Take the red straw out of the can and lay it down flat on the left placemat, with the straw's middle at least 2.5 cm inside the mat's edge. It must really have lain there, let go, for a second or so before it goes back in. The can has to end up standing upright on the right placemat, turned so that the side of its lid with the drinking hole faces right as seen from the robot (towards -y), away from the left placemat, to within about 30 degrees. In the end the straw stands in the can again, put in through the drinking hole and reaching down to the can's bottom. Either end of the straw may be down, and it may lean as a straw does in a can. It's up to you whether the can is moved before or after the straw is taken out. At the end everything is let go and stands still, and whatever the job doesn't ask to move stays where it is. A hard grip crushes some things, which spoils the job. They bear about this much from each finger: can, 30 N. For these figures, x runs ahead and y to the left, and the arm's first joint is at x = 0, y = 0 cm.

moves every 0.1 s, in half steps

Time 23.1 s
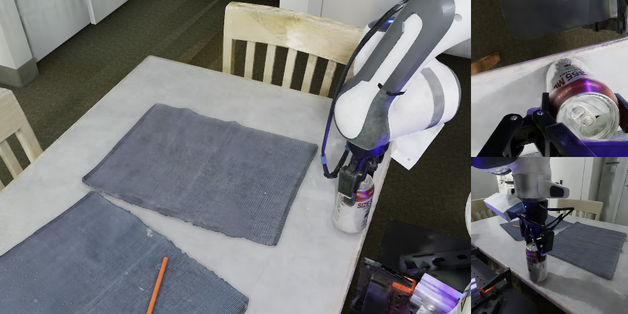C542 R558680421501600497438499422065e586524358

R502502511506504501500
R502502509506504501500
R503502507
hold
R501502496
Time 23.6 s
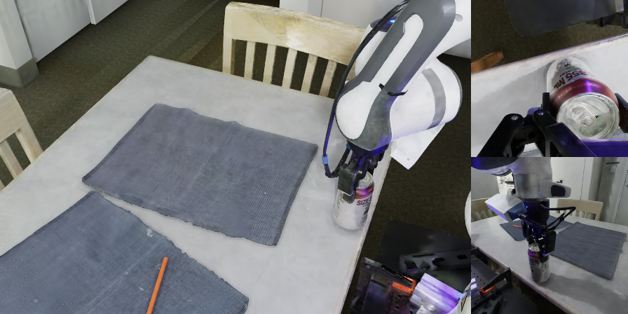C542 R558680423500600500436500423065e586524359

R501502494
R499502494
R502502492
R502478492
R502454492
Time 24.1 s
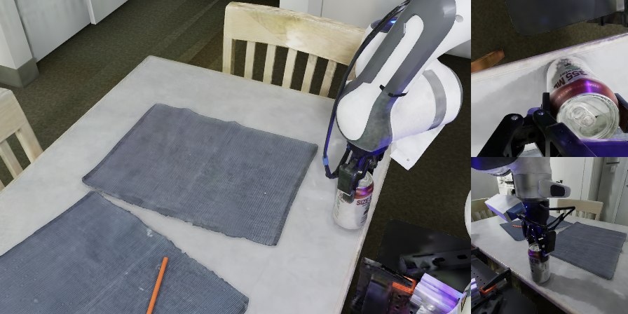C542 R558680423500600500436500423065e586524358

R502454492
R499458494
R499466494
R498476491
R498480491
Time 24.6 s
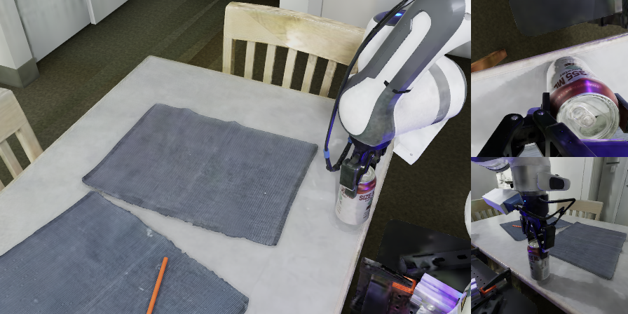C542 R559676423501600501436501423065e587523353

R496482493
R495482495
R495486497
R494492499
hold
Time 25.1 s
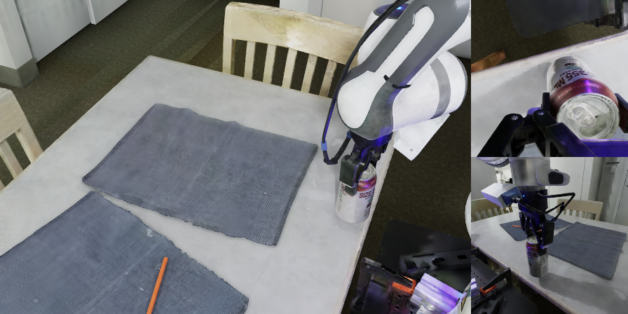C542 R558674422500600500436501423065e588523350

hold
R502504500
R502504500
R502504500
R502504500
R502504500
R501504502
R501504502
R501504502
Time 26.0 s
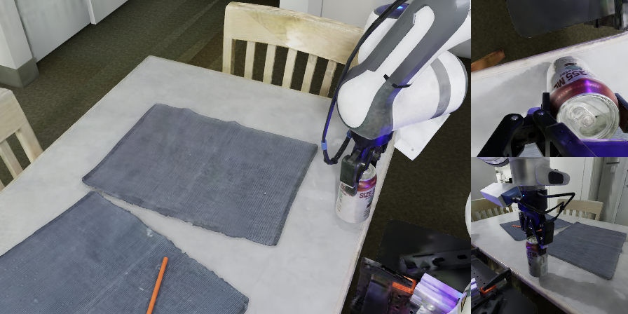C542 R558674421500600500436500423065e588523350

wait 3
R497500503
R497498505
R497498505
R485496511502512500500
R472494514502526500500
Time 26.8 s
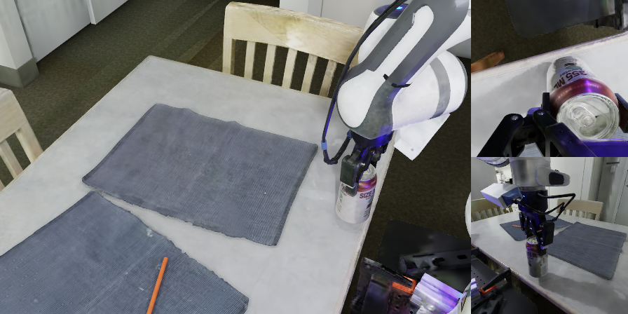C542 R558674422500600500435500424065e588523351

R452490520500546500500
R435488524500562500500
R424488525498572500500
R420490524496578499500
R422492525496580499500
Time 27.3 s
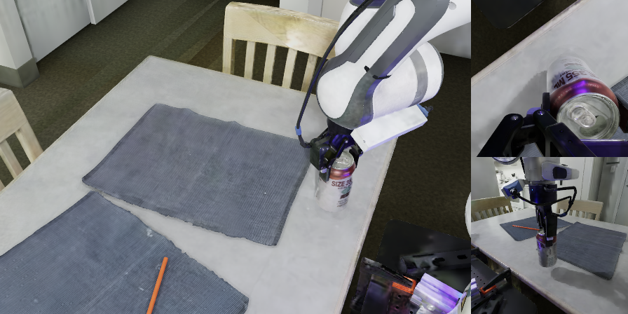C542 R547671427499600502412500453065e585523354

R422494525495580497500
R424496527495580497500
R426498528495580497500
R426500528495580497500
R424500527495580497500
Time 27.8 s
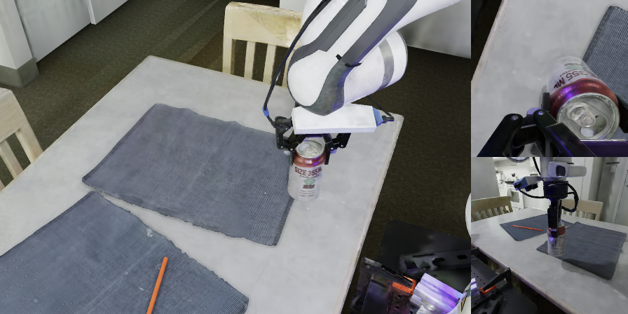C542 R533670433498600501400498500065e582525361

R424502527495580495500
R422502527497580495500
R422502527497580495500
R422502527497580495500
R421506529495580495500
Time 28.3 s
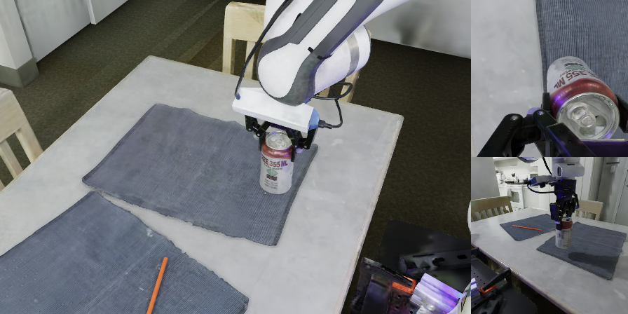C542 R519669438498600501412497547065e577528369

R423508531495580495500
R436516528495576495500
R447522524497572495500
R465524516497560493500
R477524511497550493500
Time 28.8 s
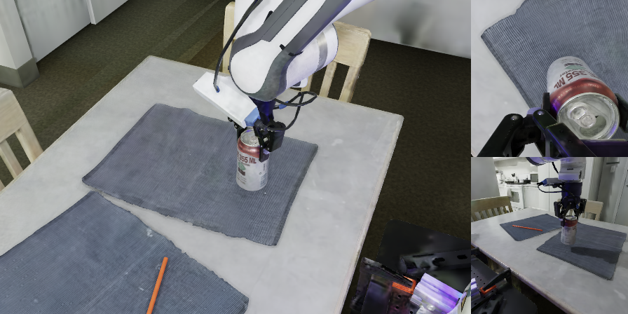C542 R508672442497600500439498579065e572532376

R488520507497544493500
R493518504499540496500
R498518501499534496500
R498518500499528496500
R496520499501518496500
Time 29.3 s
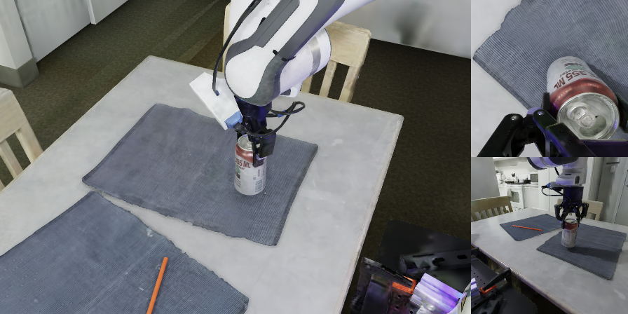C542 R507675443499600499455500590065e569534379

R496522501501512496500
R494522501502508499500
R493524503502506499500
R493518503502506499500
R495512503502506499500
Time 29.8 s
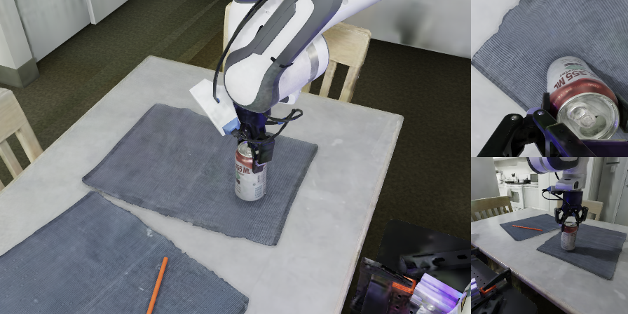C542 R507679443499600498458501591065e568535381

R493504503504506499500
R495502503504504499500
R496502501504504499500
R496502501
R496502501
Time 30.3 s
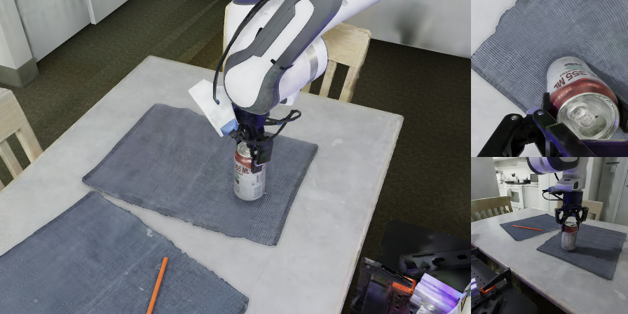C542 R506679443500600499459500591065e568535381

hold
hold
hold
hold
hold
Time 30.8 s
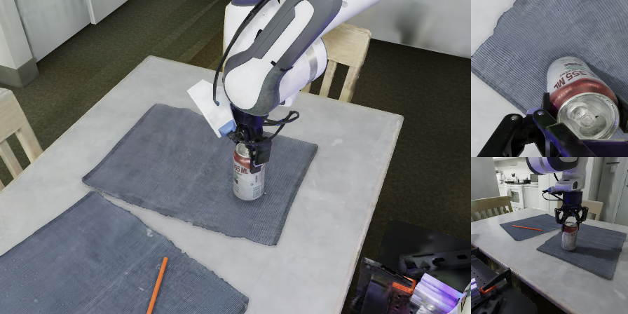C542 R506679443500600500460500591065e567535381

R502502499500500500523
R502502499500500500523
R502502499500500500521
R500500498500500500512
hold
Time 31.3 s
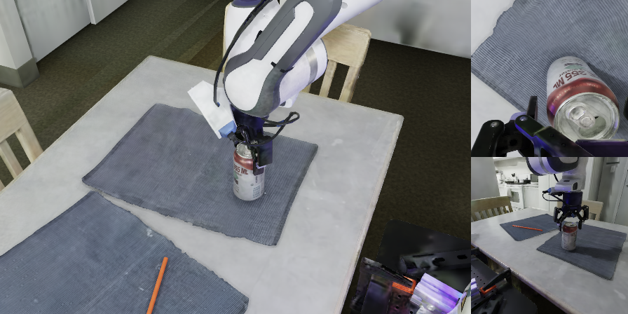C542 R506680443500600500460500591088e568535381

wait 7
R502466500
R502436500
R497394493494488509500
R498364483488478516500
R481382450476464523500
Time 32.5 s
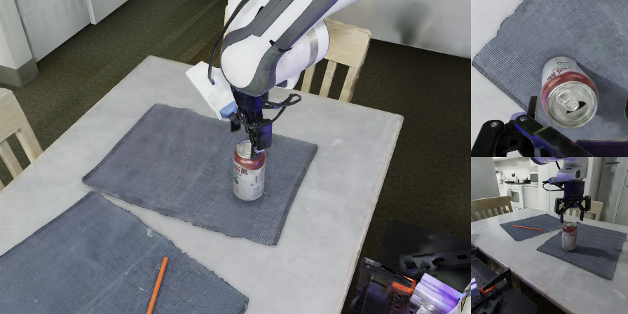C542 R504668444495600499456499590088e570532376

R471412423469454528500
R448472389460448530500
R433520365456444529500
R421550354454444528460
R414562352454444530460
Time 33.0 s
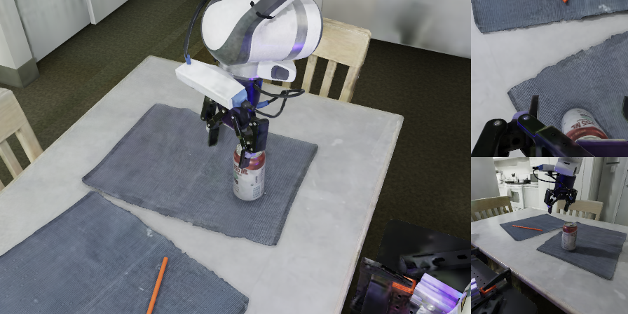C542 R494664424483595475431507572080e572530373

R409566355452444530460
R404562358451446532460
R397558363451446534468
R392556364449448535478
R390556365449448535487
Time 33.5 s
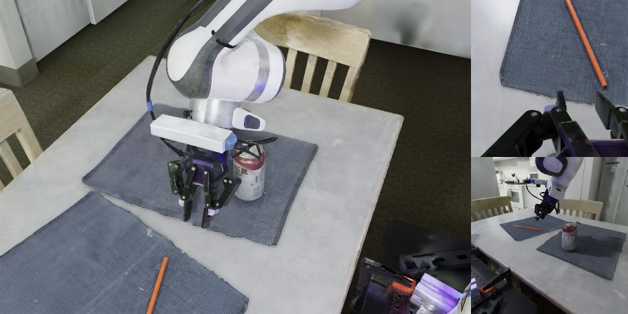C542 R480677397483583446410510543035e563539384

R388554367449450535500
R398546384453456532500
R406538400458462529500
R428522432466474523500
R445508456473482518500
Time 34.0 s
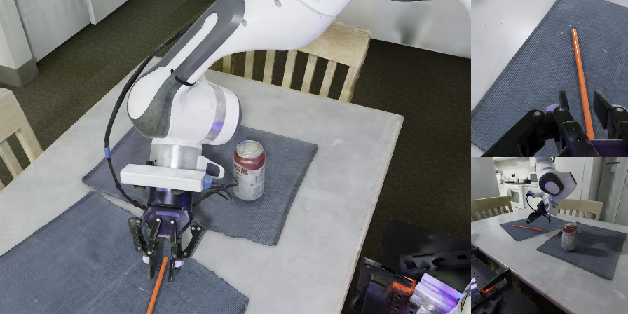C542 R467687377489568427402505519033e552555395

R463496481480488514500
R475486492487492513500
R482482498489494510500
R486480497490496508500
R489482495490496508500
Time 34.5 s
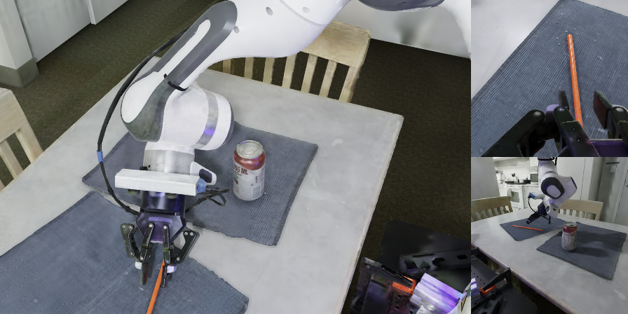C542 R464688375489565424401503516033e550559397

R489482495492496508500
R488486497492498506500
R490490498493500504500
R494494499495500503500
hold
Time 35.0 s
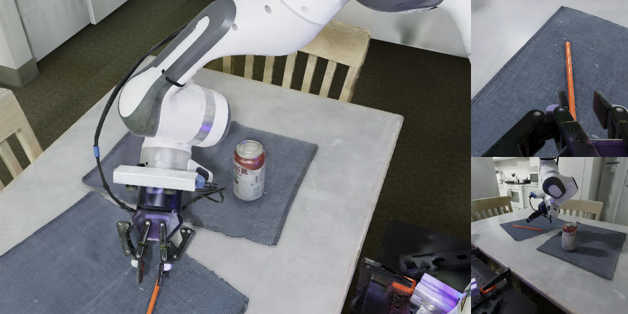C542 R463686375489562422401501514033e550559398

hold
hold
hold
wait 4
R500520498500500500492
R501536496500500500492
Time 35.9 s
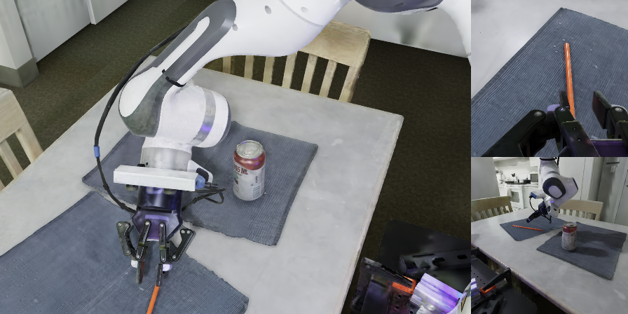C542 R463686374489561422401500514029e550560399

R501548496500500500494
R499552498
R495552503
R492548506
R492544508506500499500
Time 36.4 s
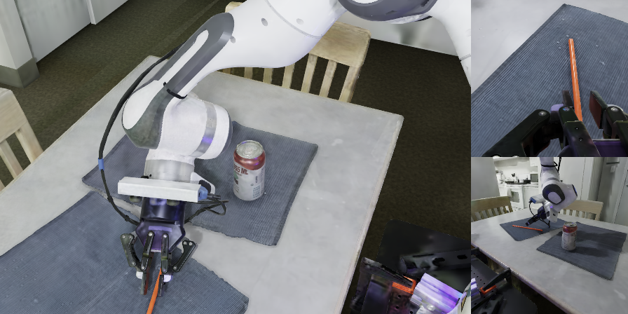C542 R464691373489559420401501515025e549564401

R492542508508500500500
R494540507508500500500
R494540507508498500500
R496538507508498500500
R496534507508498500500
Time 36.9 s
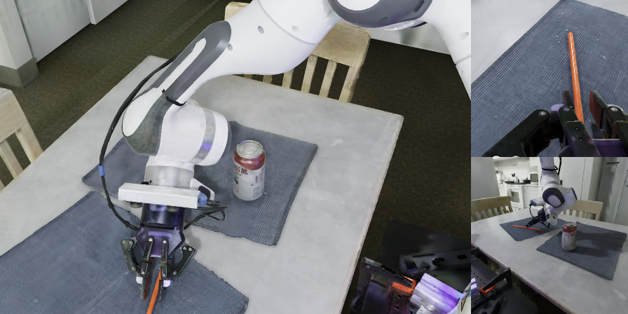C542 R463695373488558420401501515025e548567402

R496530509508498500500
R498526510508498500500
R498522510508498500500
R498522508508498500500
R500522508508498500500
